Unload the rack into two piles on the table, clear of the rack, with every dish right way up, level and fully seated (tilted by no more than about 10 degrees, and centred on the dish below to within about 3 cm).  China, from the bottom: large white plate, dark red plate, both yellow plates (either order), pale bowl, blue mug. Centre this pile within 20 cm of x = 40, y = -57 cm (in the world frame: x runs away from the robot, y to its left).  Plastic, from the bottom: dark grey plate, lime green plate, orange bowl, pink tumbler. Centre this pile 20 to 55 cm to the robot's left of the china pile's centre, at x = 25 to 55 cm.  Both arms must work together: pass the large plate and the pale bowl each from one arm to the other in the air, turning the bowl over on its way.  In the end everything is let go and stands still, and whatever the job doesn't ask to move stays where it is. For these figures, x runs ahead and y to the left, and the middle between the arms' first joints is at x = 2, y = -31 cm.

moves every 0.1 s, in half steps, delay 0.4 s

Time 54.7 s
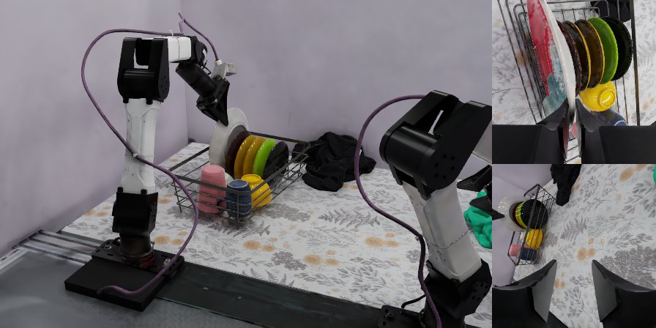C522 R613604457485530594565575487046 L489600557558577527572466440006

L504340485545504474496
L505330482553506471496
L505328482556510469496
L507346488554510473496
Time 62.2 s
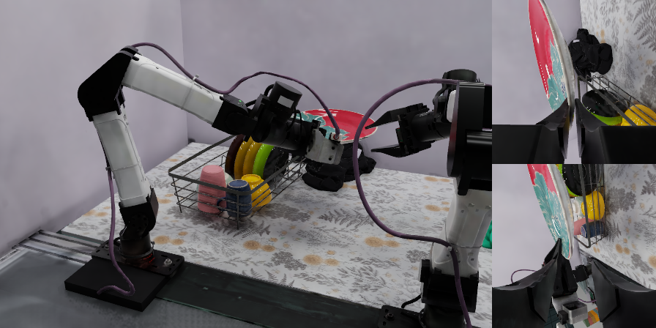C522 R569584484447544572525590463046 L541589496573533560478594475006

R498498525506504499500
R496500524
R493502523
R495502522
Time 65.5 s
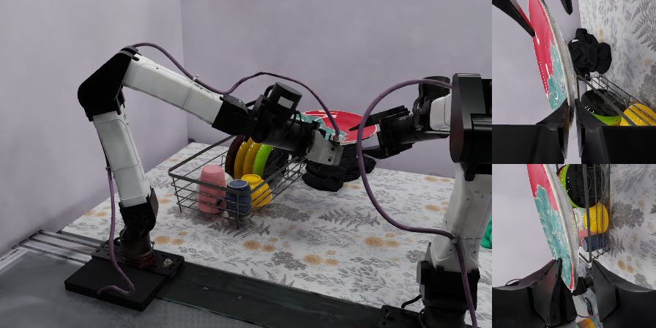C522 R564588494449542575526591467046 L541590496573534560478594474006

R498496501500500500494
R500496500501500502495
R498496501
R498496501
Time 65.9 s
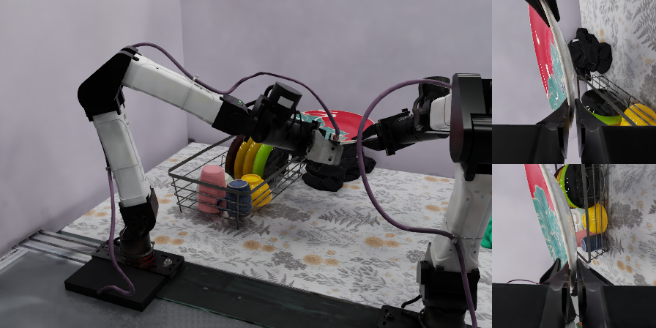C522 R564589494450542575527591467007 L541589496573533560478594474006

R500496500
R500496500
R500496500
R500496500
R498496501
R498496501
R498496501
R500496500
R500496500
R498496501
R498496501
R500496500 L502502499499500503517
R500496500 L502502499499500503517
R500496500 L481494482499500503515
R499492503506498495495 L458488467
R499492503508496494495 L439486464493496503500
R501492502508496494495 L427498472485490505500
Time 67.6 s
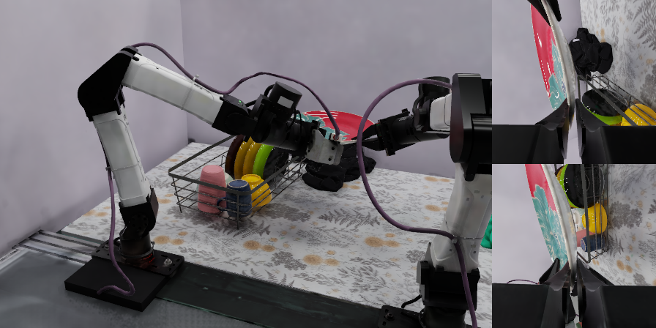C522 R564589494450543575525590465006 L541589496573532560479594475014

R518500483507500492495 L428516498475482507500
R533508462506502493495 L430532515467476509500
R548520447502506495495 L435544530459472511500
R554526435501508497495 L437544540453470509500
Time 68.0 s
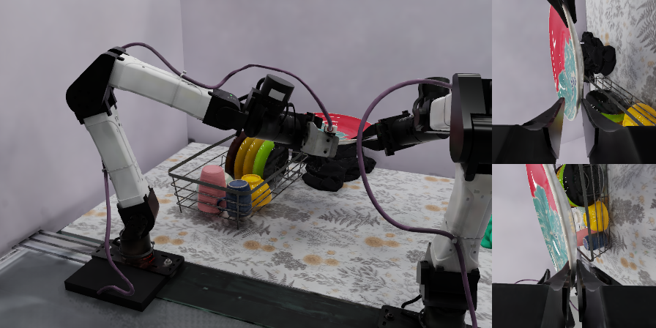C522 R564589494449543575522590463006 L538583491576529558483595474022

R548530433500506500495 L435542550449470504500
R542536434498504501495 L436544548446472503500
R538542436497502504495 L436546548444474502500
R539544438495502504495 L440546546441476501500
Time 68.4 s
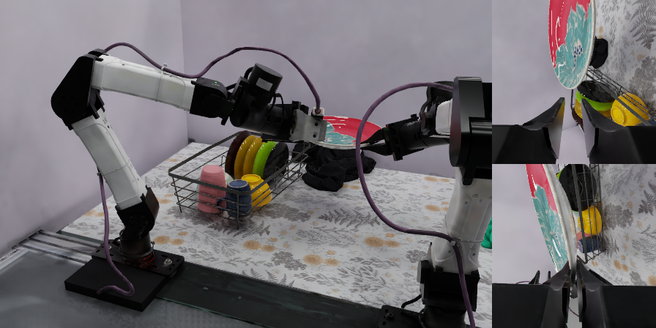C522 R570591491454544577524590463006 L530581493572534561490592461022

R538546440495502504495 L441548548441476501500
R535548442495500504495 L442550547438478500500
R531550444496498506495 L446552545438478500500
R528552443496498506495 L449558546436480501500
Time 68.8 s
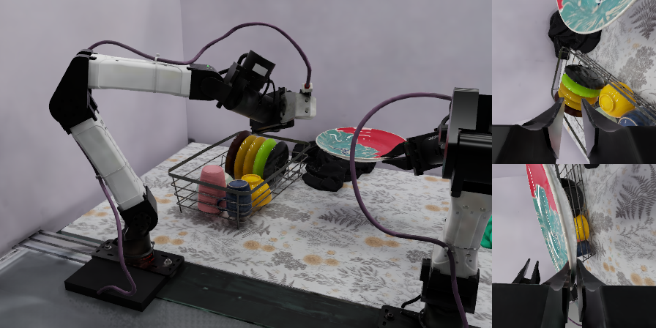C522 R579596485461545580522589460006 L523582502565542563501583444022

R527554443497498508495 L450560543434482500500
R524558447497498508495 L451560543433482498500
R520562449496498511495 L452558540432482496500
R519566451496496511495 L455556536433482494500
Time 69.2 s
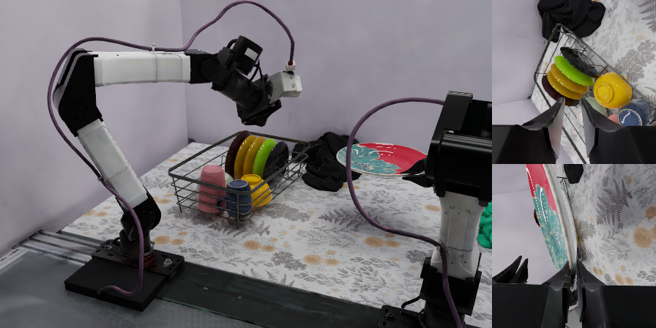C522 R591604478470548582519588456006 L513583515557553563518566427022

R516566455498498510495 L458556533432482492500
R516564459501498511495 L458554533432482492500
R507564464502496510495 L461552529431480490500
R503564470505494511495 L463552529430480491500
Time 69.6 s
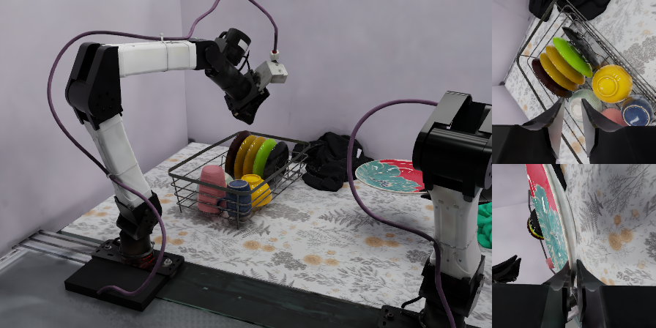C522 R600613472477551583516586452006 L505586528552564557532547418022

R487542477507492510495 L464554521429480489500
R474518486510488511495 L466554518428478487500
R466494494511486510495 L468554511428478487500
R467488496510486511495 L470552507427476486500
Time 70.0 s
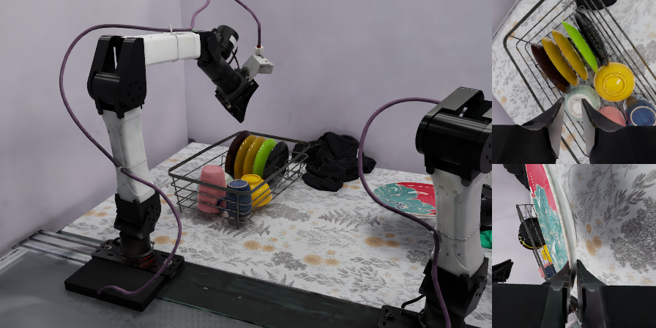C522 R608624467483555582512584447006 L499590540550572548546525415022

R464490493509486514495 L477550502427478486500
R461492492508486516495 L480548494430478487500
R464492493508488516495 L487540477439484489500
R467494491505490515495 L493538466445488490500
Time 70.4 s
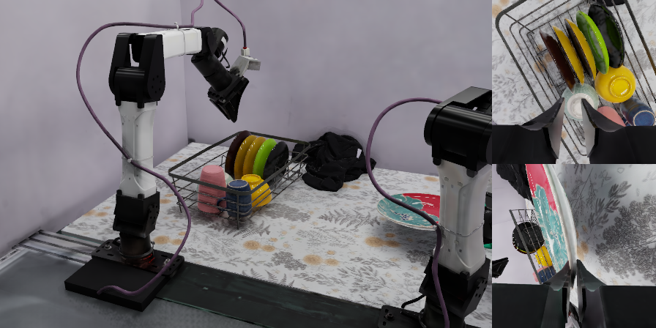C522 R610629466485555582513583446006 L494594551549579537557503418022

R472496493504492514495 L496534462452490492500
R482496495502494510495 L499532470456490492500
R489498496501498506495 L496532469462492494500
R495500498 L497532466464494495500
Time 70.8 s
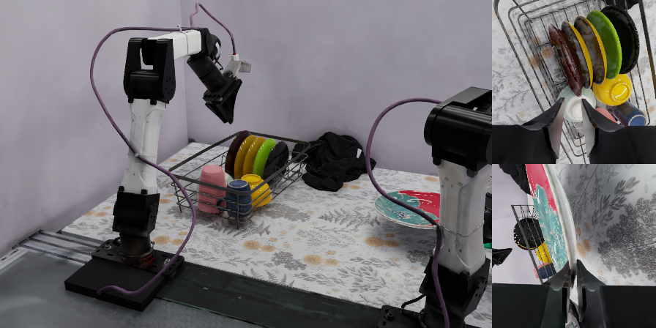C522 R608628465483553583514585449006 L491598558550582528565486425022

L501530464469496495500
L503530468471498496500
L503534470471498496500
L504536471472498497500
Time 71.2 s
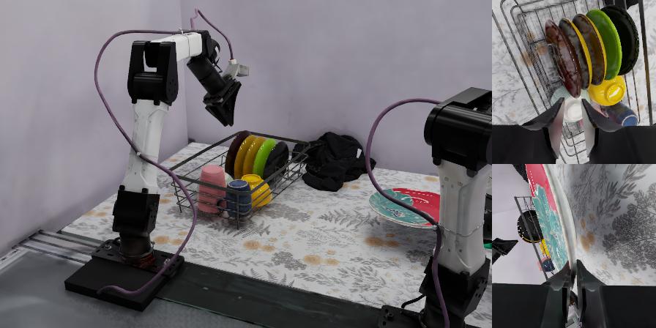C522 R605627465477550583511586451006 L491601558551583522568477430022

L504532471474498497500
L503528470477500498500
L502524471477500498500
L501524469477500498500
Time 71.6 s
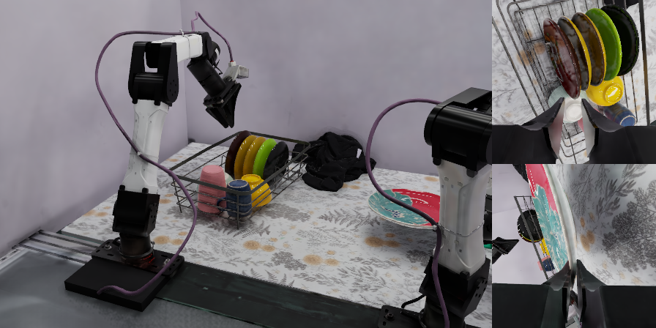C522 R605628464476550583511586451006 L492602558552583520568474432022

L501524469477500498500
L501524469477500498500
L501522469477500498500
L498518472479500499500
L496510478487500500500
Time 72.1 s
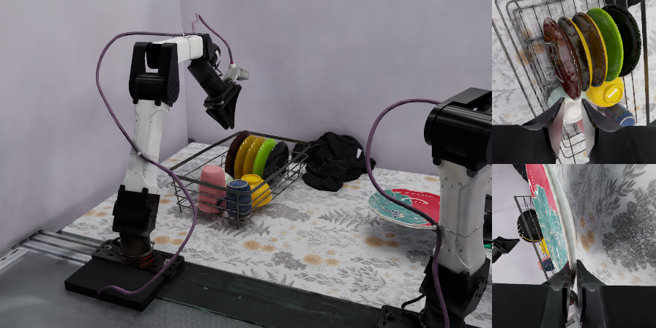C522 R605628464476550583511586451006 L492603558552583520569473433022

L496504486494500501500
L497498493
L496498497
hold
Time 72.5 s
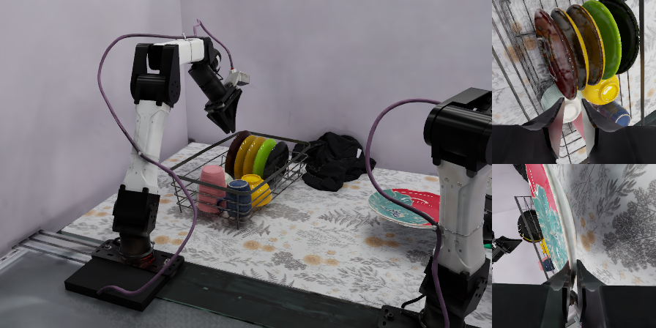C522 R605627464477550583510586451006 L493605556553584513568467435022

L498498501
L498496501
L499494503
L499494503
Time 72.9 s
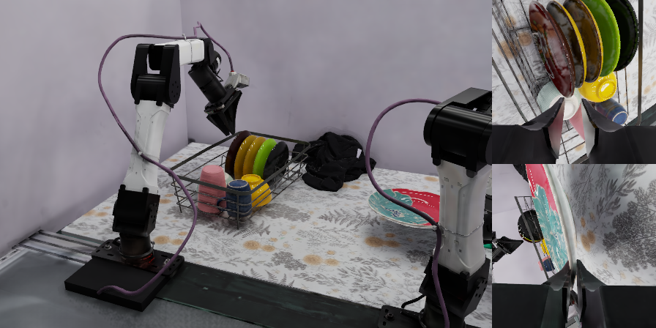C522 R605627464477550583510586451006 L492606554553584511568466435022

L499492503
L499492503
L499492503
L499492503
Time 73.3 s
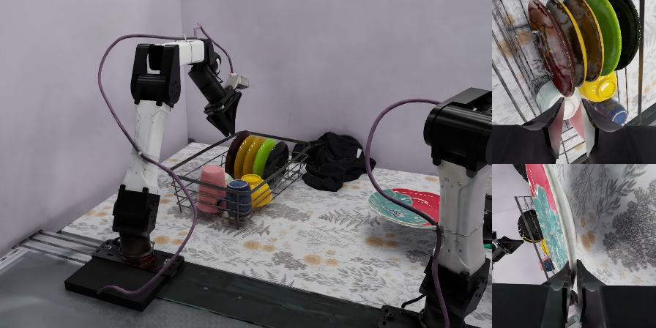C522 R605627464477550583510586451006 L492606554552585510568465436022

L500494504
L500496504
L500500504
L500502504
L500502504
hold
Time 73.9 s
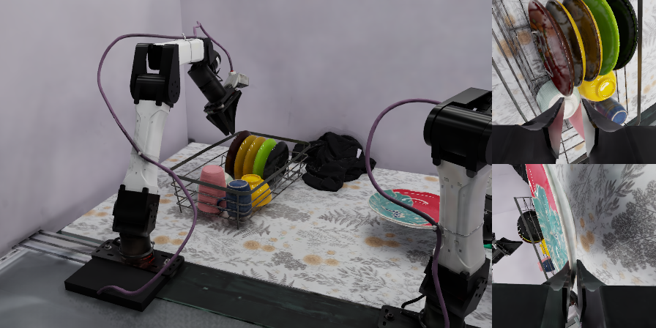C522 R605628464477551583510586450006 L492605554553584511568466436022

hold
hold
hold
R502520499 L508516503
R503538496501498497495 L515528504502498499500
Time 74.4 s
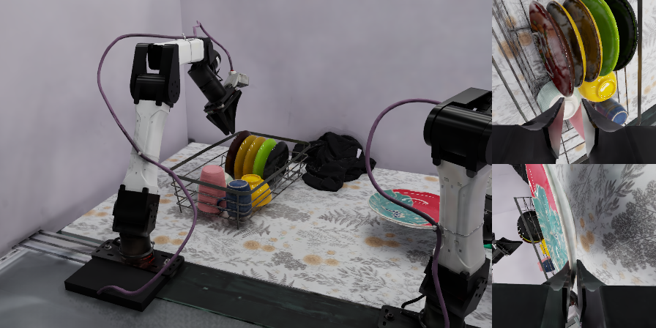C522 R605628464477551583510586450006 L492605554553584511568466435022

R504540498 L515530504
R505544497 L517528503
R509536500504498494495 L515514508
R512532501507498490495 L515510508
R510528502505496491495 L515512504
